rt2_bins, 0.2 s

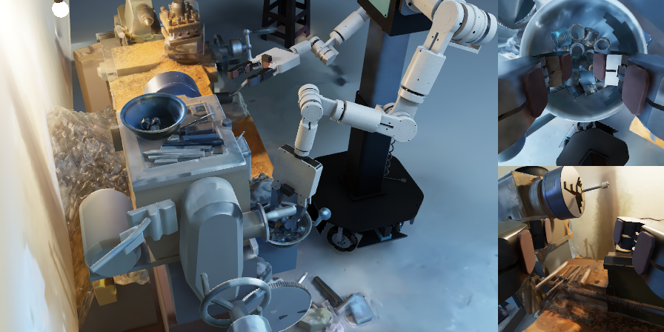R 553 -168 886, 90 43 3, 43 -88 -21, 101. L 600 506 737, 18 6 -98, 51 -86 4, 41. Base. Head 0 35. Camera 1125 1799 2258, -22 -71 -67, -96 30 0

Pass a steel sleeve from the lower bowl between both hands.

0 128 128 128 128 128 128 0 128 128 123 128 128 128 150 128 128 128 128 128
